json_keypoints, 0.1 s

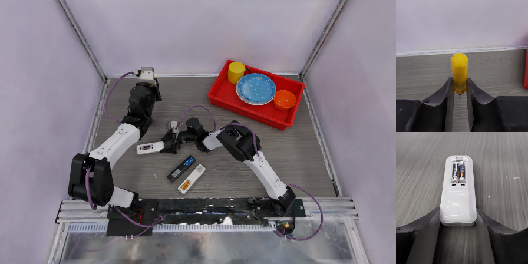R 292 203 17, -16 98 -10, 99 16 -2, 48. L 458 208 265, 99 -7 -8, -7 -100 -1, 15. Camera -166 16 953, 49 1 -87, -1 -100 -2
{"right": {"points": [311.3, 84.9, 29.1, 258.3, 197.2, 17.9, 325.4, 208.2, 16.4]}, "left": {"points": [338.9, 215.9, 274.1, 457.1, 190.3, 264.8, 459.5, 225.1, 265.1]}}

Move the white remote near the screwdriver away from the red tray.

{"right": {"points": [309.0, 87.7, 29.7, 262.4, 200.9, 18.5, 315.7, 209.9, 17.6]}, "left": {"points": [338.7, 216.0, 274.3, 457.4, 197.8, 265.2, 458.7, 217.7, 265.4]}}
